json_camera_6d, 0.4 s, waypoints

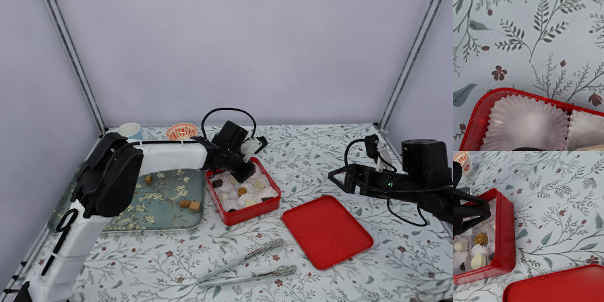R 300 69 680, -50 -5 87, 85 17 50, 92. L 72 58 863, 51 22 83, 60 60 -53, 33. Camera 667, -3 -75 -66
{"right": {"position": [0.300, 0.069, 0.680], "rotation": [0.175, -0.984, 0.042, 0.850, 0.172, 0.498], "gripper": 0.092}, "left": {"position": [0.072, 0.058, 0.863], "rotation": [0.620, -0.766, -0.171, 0.599, 0.602, -0.528], "gripper": 0.033}}

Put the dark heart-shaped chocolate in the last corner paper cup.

{"right": {"position": [0.300, 0.069, 0.680], "rotation": [0.174, -0.984, 0.042, 0.850, 0.172, 0.499], "gripper": 0.092}, "left": {"position": [0.082, 0.047, 0.872], "rotation": [0.585, -0.787, -0.197, 0.621, 0.591, -0.514], "gripper": 0.030}}
